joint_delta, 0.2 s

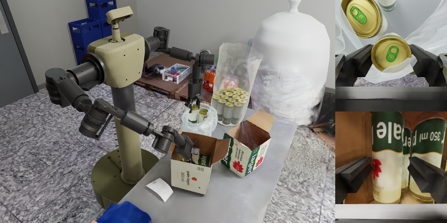R joints -12 78 145 46 -32 37 -9, 568 -92 100, 12 53 -84, 27 -83 -49, 62. L joints 8 77 -15 -82 100 -103 133, 382 221 159, 0 1 -100, -33 -94 -1, 54. Camera 935 -886 982, -46 68 -56, 83 56 0

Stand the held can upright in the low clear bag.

R481512508465504511482502 L515485503487513513502488
